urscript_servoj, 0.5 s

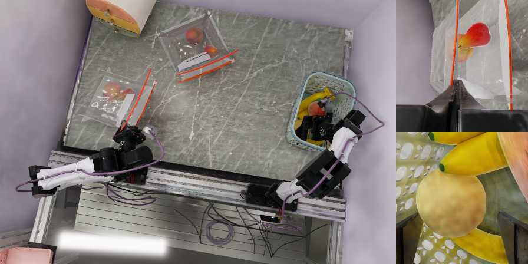R joints -34 101 63 -51 -39 -49, 284 -393 52, 37 50 -78, 36 -85 -38, 90. L joints -67 29 33 -60 -65 -2, 172 289 181, 93 13 -36, -18 -67 -72, 2. Camera -52 -11 1371, 19 3 -98, 17 -99 0
servoj([-0.5893, 1.7597, 1.1077, -0.8867, -0.6749, -0.8551]) # right
rq_move(5) # right
servoj([-1.1611, 0.4995, 0.5830, -1.0471, -1.1261, -0.0286]) # left
rq_move(250) # left

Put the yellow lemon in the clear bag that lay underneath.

servoj([-0.5821, 1.7615, 1.1161, -0.8988, -0.6605, -0.8493]) # right
rq_move(23) # right
rq_move(253) # left
